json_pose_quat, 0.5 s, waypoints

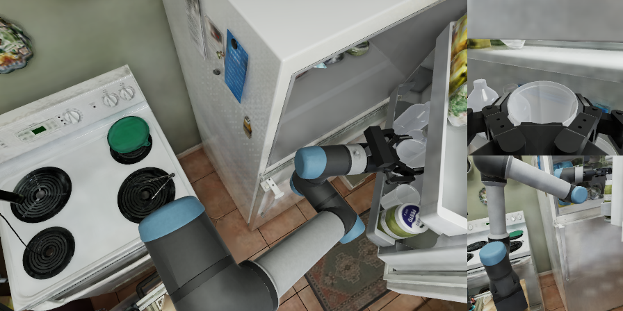R 652 -147 478, 75 -65 -10, -65 -76 0, 77. Camera 152 13 1058, 30 28 -91, 67 -74 0
{"arm": {"position": [0.652, -0.147, 0.478], "rotation": [0.233, 0.695, -0.260, 0.629], "gripper": 0.077}}

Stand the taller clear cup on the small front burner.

{"arm": {"position": [0.473, -0.037, 0.440], "rotation": [0.200, 0.744, -0.250, 0.587], "gripper": 0.037}}
